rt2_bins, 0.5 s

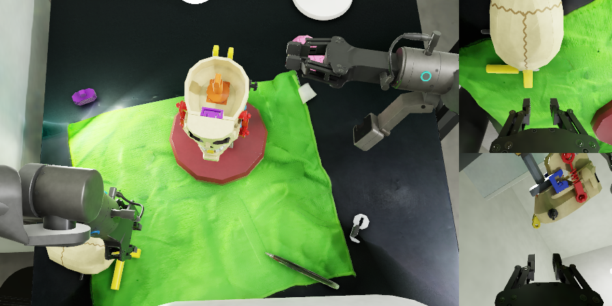R 451 -79 239, 17 99 2, -88 14 46, 25. L 236 168 61, -4 -14 -99, 99 -16 -2, 27. Camera 105 19 891, 30 -1 -95, -3 -100 0

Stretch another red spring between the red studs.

0 128 128 128 128 128 128 165 123 130 125 133 126 128 157
